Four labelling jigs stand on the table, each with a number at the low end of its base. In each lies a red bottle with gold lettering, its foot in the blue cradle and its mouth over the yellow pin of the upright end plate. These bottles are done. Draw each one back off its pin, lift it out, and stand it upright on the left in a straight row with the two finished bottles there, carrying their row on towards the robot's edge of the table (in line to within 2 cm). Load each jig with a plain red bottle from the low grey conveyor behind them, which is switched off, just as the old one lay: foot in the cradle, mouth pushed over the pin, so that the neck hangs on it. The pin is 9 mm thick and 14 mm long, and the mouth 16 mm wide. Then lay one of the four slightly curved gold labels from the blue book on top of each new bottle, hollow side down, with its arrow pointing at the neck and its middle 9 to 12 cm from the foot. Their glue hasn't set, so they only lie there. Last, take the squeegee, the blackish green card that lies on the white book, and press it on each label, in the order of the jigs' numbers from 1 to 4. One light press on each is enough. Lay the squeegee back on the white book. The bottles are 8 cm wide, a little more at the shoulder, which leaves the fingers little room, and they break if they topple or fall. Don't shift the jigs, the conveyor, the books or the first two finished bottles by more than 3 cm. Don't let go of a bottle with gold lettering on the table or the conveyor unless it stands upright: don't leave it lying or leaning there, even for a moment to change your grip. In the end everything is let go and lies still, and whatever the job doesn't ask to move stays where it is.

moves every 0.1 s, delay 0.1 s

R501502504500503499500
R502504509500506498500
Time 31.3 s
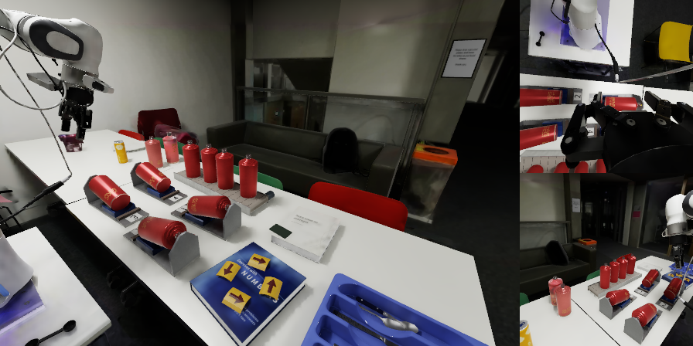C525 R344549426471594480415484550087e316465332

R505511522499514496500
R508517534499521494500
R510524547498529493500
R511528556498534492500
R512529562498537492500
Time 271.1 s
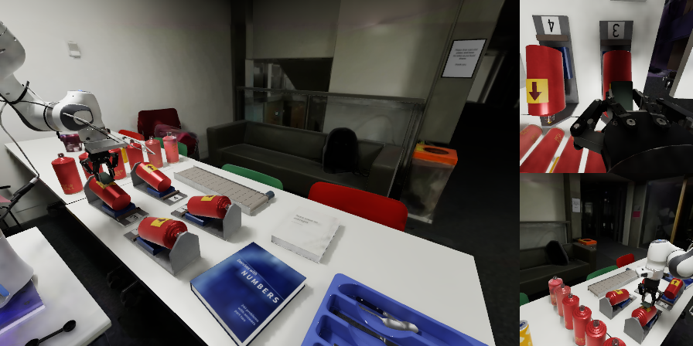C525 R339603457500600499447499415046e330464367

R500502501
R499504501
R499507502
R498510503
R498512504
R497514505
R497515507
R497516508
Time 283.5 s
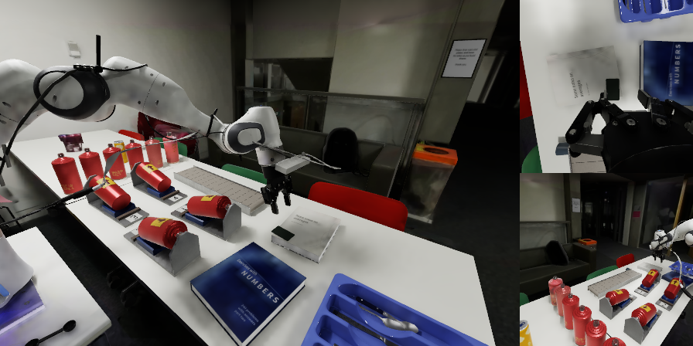C525 R521602404524595480431501427066e395510383

R462471482
R469480484
R476489486
R481495487
R485498488
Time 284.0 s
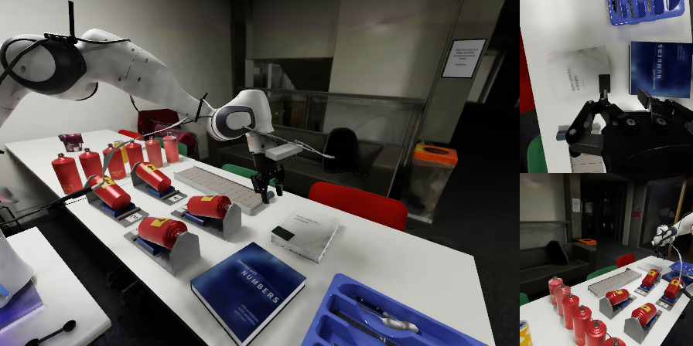C525 R513592402522596480431501428066e388498381

R488498489
R489497490
R489495491
R489496492
R490499493
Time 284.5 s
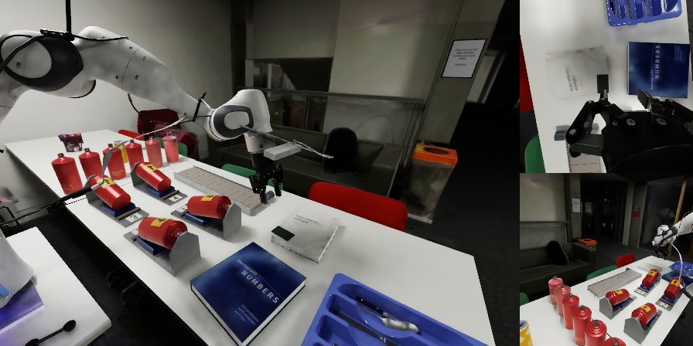C525 R512592401522595479431500427066e387497381

R493502495
R496504497
R499503499
R501502500
R502501501
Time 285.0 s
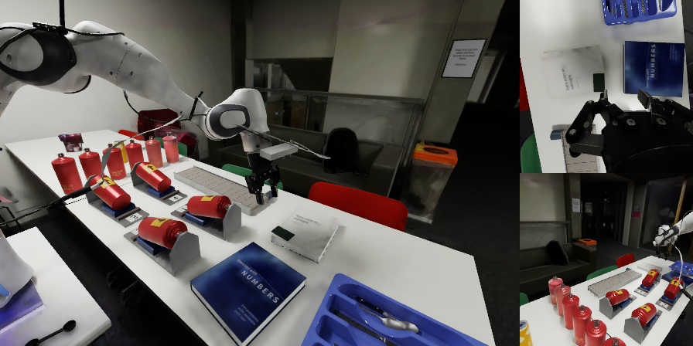C525 R509592399521595479431499427066e386494380

R503500501
R503500501
R503500501
R503500501
R503500501
R503500501
R503500501
R503500501
R502501501
R502501500
R501502500
R501502500
hold
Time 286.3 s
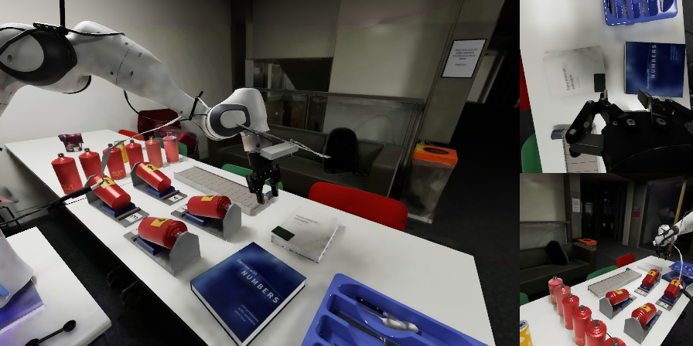C525 R510591400522595479432499427066e386494381

hold
hold
hold
hold
hold
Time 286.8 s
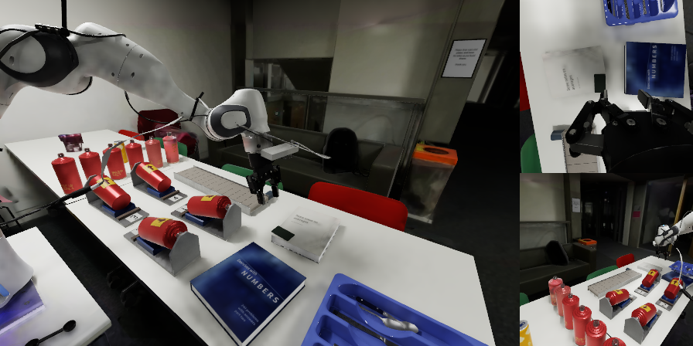C525 R510592400522595479432499427066e386495381

hold
hold
hold
hold
hold
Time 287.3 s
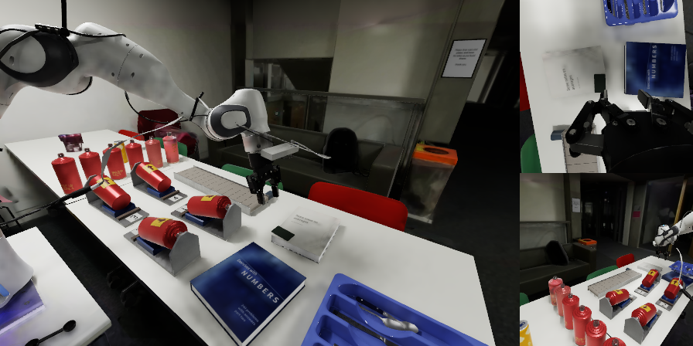C525 R510592400522595479432499427066e386495381

hold
hold
hold
hold
hold
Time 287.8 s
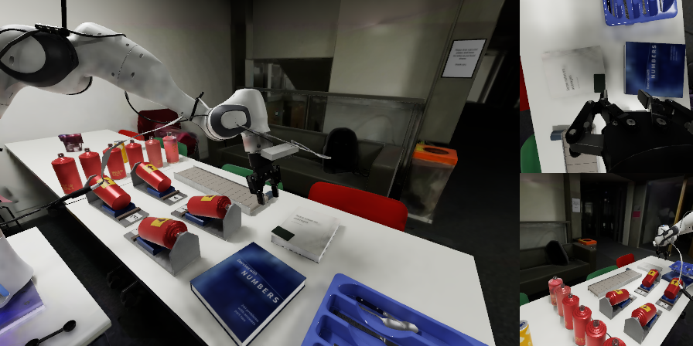C525 R510592399521595479432499427066e386495381

done
